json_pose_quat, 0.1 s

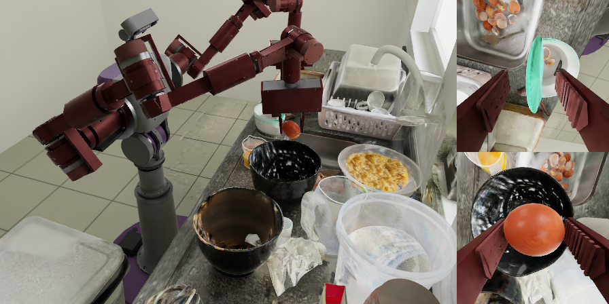R 557 -65 421, 5 23 -97, 97 24 10, 52. L 470 303 399, 0 -1 -100, -95 -30 1, 44. Camera 699 -1010 975, -28 78 -56, 94 34 0
{"right": {"position": [0.557, -0.065, 0.421], "rotation": [0.052, -0.607, -0.785, -0.107], "gripper": 0.052}, "left": {"position": [0.470, 0.303, 0.399], "rotation": [0.004, 0.806, -0.592, 0.000], "gripper": 0.044}}

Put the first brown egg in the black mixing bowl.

{"right": {"position": [0.562, -0.054, 0.307], "rotation": [0.050, -0.610, -0.784, -0.104], "gripper": 0.049}}
